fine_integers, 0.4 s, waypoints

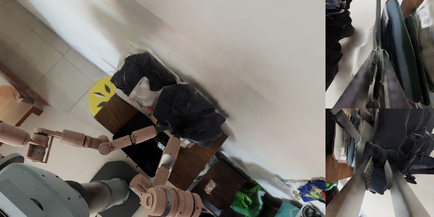R 494 -164 291, 76 25 -59, 57 17 80, 21. L 530 -104 142, 86 -50 -11, -5 14 -99, 9. Camera 312 -228 1608, 17 14 -98, 63 -78 0
49369,-16385,29113,14279,19471,9909,2080,53031,-10374,14231,-8798,17140,-14472,928

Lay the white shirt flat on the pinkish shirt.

49350,-16127,29210,14253,19443,9934,0,52686,-10428,14415,-8657,17126,-14399,0
